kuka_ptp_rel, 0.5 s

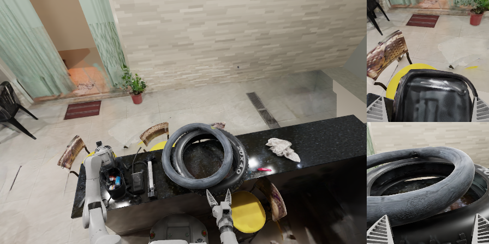R joints -143 5 9 -166 5 -23 7, 359 -264 156, 94 -1 -35, -1 -100 0, 119. L joints 36 35 -2 -85 -72 73 59, 677 541 129, 56 41 -72, 47 -87 -14, 119. Camera -57 -53 1269, 67 -1 -75, -2 -100 -1

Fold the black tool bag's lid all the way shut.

L: PTP_REL {A1 -18.61, A2 1.46, A3 13.14, A4 25.64, A5 1.11, A6 1.15, A7 -7.02}
